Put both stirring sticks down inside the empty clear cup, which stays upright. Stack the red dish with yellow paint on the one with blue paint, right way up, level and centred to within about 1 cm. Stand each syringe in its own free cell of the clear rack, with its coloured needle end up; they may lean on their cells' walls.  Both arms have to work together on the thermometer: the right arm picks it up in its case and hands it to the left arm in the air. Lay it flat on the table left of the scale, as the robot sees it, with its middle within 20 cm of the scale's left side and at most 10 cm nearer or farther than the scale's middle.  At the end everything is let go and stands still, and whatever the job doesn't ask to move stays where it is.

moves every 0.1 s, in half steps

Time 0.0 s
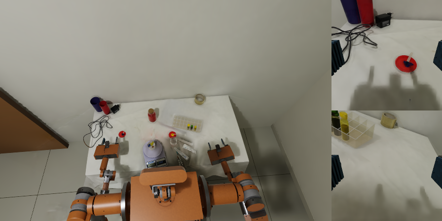C558 R581821379491538592594473520088e614802236 L389819387494536593600497507088e397814242

R485504495496496500500
R475508493491494500500 L500510496
R440516486481484502492 L500512496
R411522479472476503492 L500508496
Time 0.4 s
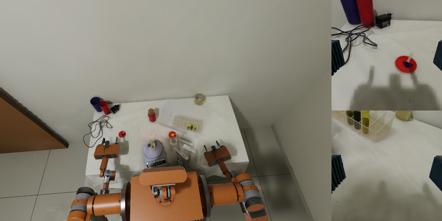C558 R570825375482549585592478532083e616803242 L389819387494536593600497507088e397814242

R397524475470472499490 L499504497
R389524474469468497492
R384524474466466498489
R384524476464468497492
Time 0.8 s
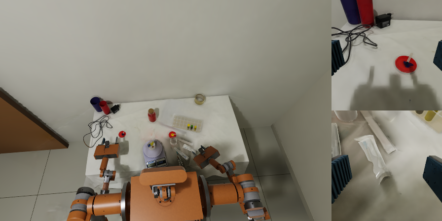C558 R546832366464571561580490559070e613810261 L389819387494536593600497507088e397814242

R390518481469470495491
R399516485474470495493
R431512493482480496494
R458506501490490498500
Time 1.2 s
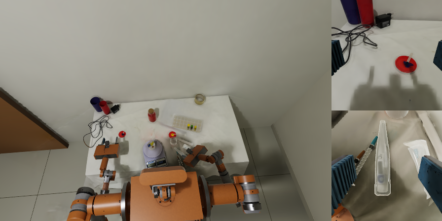C558 R527835362457581539568500574061e601816280 L389819387494536593600497507088e397814242

R482502505496496498500
R498500505
R502500505
R502502505
R502502505
R503500503
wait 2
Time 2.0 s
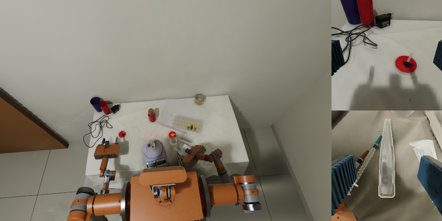C558 R525836362457582538567501575060e600816282 L389819387494536593600497507088e397814242

R500512500500500500491
R500522500500498500491
R503540499500498500480
R503556497500500500483
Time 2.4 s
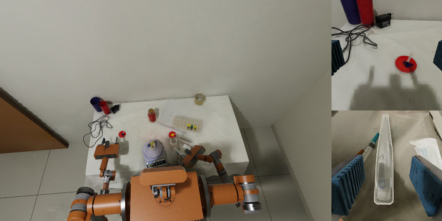C558 R525842363456581538566500575041e601816279 L389819387494536593600497507088e397814242

R504546495498500499492
R502530496
R501520498
R501514498
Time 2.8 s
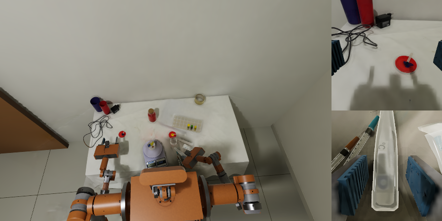C558 R525848362456582538566501575037e602816276 L389819387494536593600497507088e397814242

R500508500501500498463
R500502500501500498463
R500500500500500500474
R500500500500500500478
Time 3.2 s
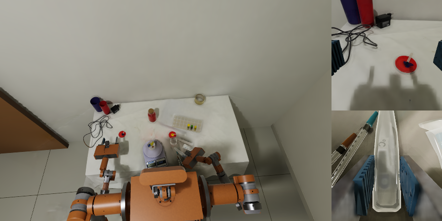C558 R526849362457582538566500575023e602816276 L389819387494536593600497507088e397814242

R500500500500500500478
R500500500499500502478
hold
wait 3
R500488500 L514496498497506501500
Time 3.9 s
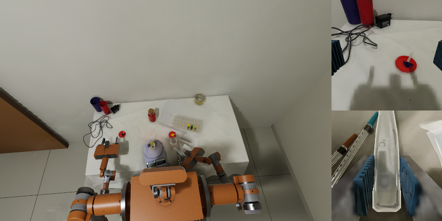C558 R525849362457582538566500575023e602816276 L389819387494536593600497507088e397814242

R502474501 L528494495496512500500
R487454505500490500490 L558486489490528502494
R472436509500480500490 L583480483485540504494
R451432517503464499490 L599474481483548508492
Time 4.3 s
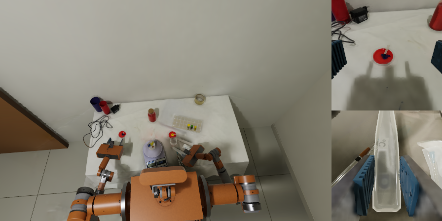C558 R524841362455583533560501580023e601816283 L400818384511544589599498488084e381813245

R431432521502450501490 L609470482482552510494
R428432524502448501490 L609470482483552512492
R429432527502448501490 L607468483487552514493
R426430528502448501490 L607466483487552514491
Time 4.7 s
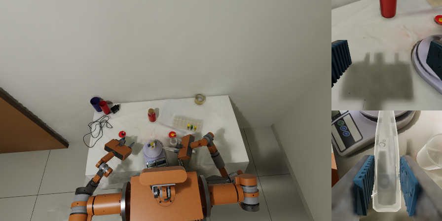C558 R506825366445583511520501598023e592811314 L428812378542560568585501447073e360808271

R426432523502448501490 L609468482485552513494
R432434524502452501490 L608464485487552514492e481454667
R437440522502456501490 L608462485489550515493
R458462514500470500490 L608462485491552516492
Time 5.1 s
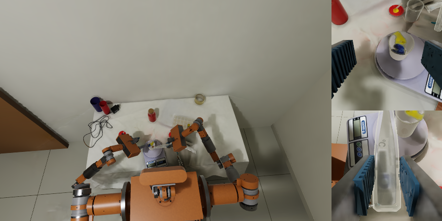C558 R493812370444582491485500599023e580801335 L452806373557572540557501418063e358798304

R474472510502482501490 L609462488491552516494
R488488503500492500490 L602464489493546516492
R497498501 L594466488495544515494
L567474493498530510500e576478565
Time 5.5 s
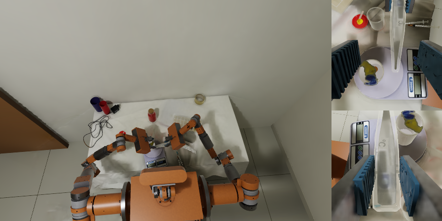C558 R491811371445583488479500598023e577798339 L472801369557581516526500403055e371788331

L539484500502516505500e564500529
L523492497500508500500
L506496501
hold
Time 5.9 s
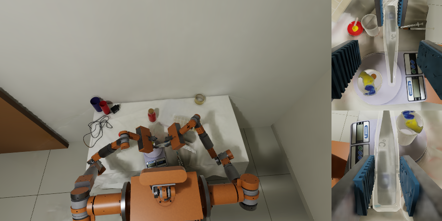C558 R491811371445583488479500598023e577798339 L476800368557581513521501402055e378788333

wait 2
L507514499500500500494
L513526499500500500494
L519542498499500502493
L523554497499500502494e537544462
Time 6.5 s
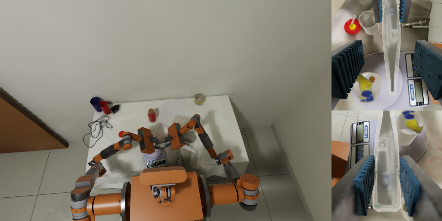C558 R491811371445583488479500598023e577798339 L479806369556582513521501402047e380791331

L516544498e538544460
L510532498
L503516497500500500460
L501504498500500500460
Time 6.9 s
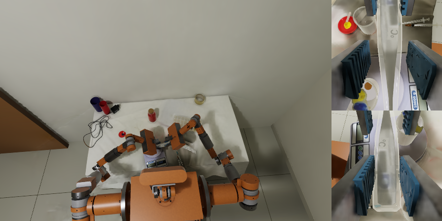C558 R491811371445583488479500598023e577798339 L481812368556582512521501402029e384796326

L500500500500500500466
L500500500500500500478
L500500500500500500480
L500500500500500500480
L500500500500500500480
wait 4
R498500499500500500524
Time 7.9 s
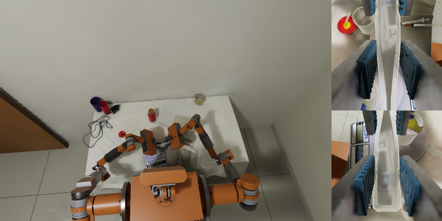C558 R491811371445583488479500598025e577798339 L481812368556582512520501402021e384796326

R500500500500500500524
R500500500500500500519
R500500500500500500506
hold
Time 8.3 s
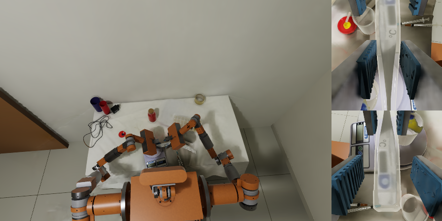C558 R491811371445582488479500598046e578798339 L481812368556582512520501402021e384796326

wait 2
R512494503 L489504500
R524490506 L478508501
R541502525502506496500 L435522497
R555512543503510493500 L395536494e417514440
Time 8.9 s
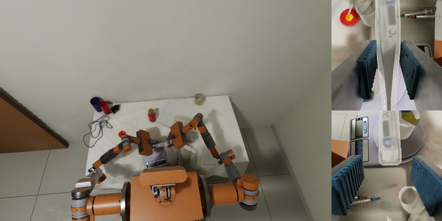C558 R495810372445583489481501598046e580798339 L475813368556582513520502402021e378797323

R552540565505518489500 L380536494e407508434
R545566584506526483500 L378530493
R544574588505526480500 L375530494
R544574588504526482500 L375530494
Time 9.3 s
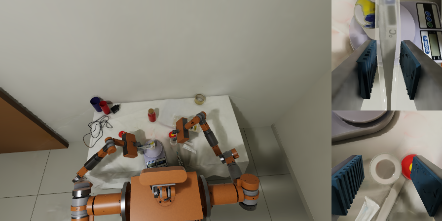C558 R506824392456590502500497600046e586797341 L445821367556582513520501402021e355796307

R541566580503524484500 L382540495
R537562574503522484500 L386550494
R523542550500516489500 L404562494
R514524528501510494500 L417572493
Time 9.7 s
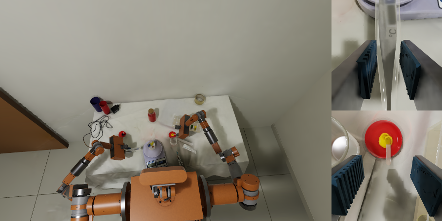C558 R514835406466594510514495599046e586795343 L423832366556582513520502402021e341791294

R508510512 L451572496
L482568496
L495550498
L499536497
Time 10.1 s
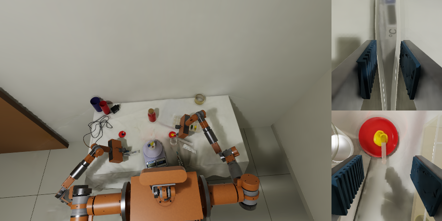C558 R515836407467594511515494599046e586795343 L419845365555582513521501402021e340792288

L501524498
L500516500
L500508500500500500526
L500500500500500500526
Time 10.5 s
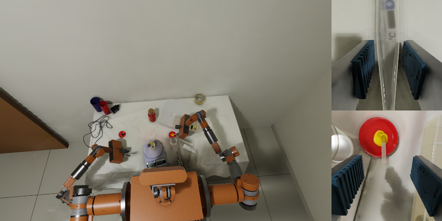C558 R515836407467594511515494599046e586795343 L419848366555582513521501402032e340793288

L500500500500500500520
L500500500500500500508
hold
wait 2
L498484499
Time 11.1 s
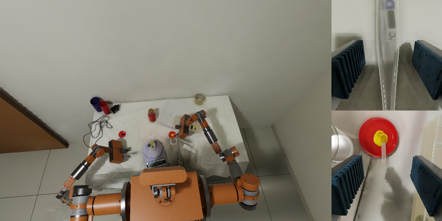C558 R514836407467594511515494599046e586795343 L419847365556582513521501402046e340793288

L496468498
L492440499
L489418500
L490434502
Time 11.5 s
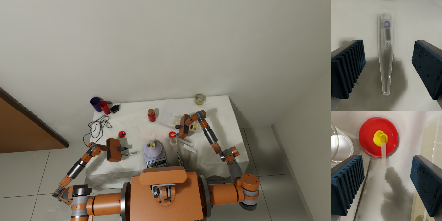C558 R514836407467594511515494599046e586795343 L418834365556582513521501402046e337789290

L492456503
L497480501
L500496500
hold
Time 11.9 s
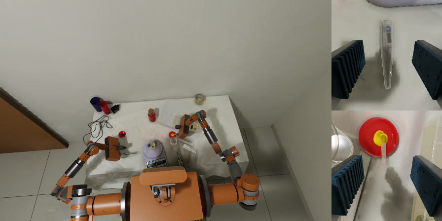C558 R514836407467594511515494599046e586795343 L417831365556582513521501402046e335787291

hold
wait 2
R498512499498498499490
R498522499498498499490
R499540497500496500485
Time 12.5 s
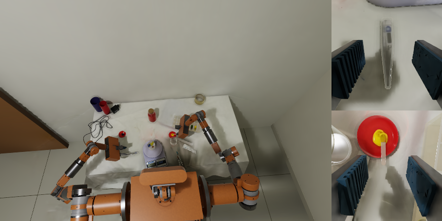C558 R514838407467594510515495599038e586795343 L417831365556582513521501402046e335787291

R497556497498496499488
R500546496498498499494
R499528497
R501520498
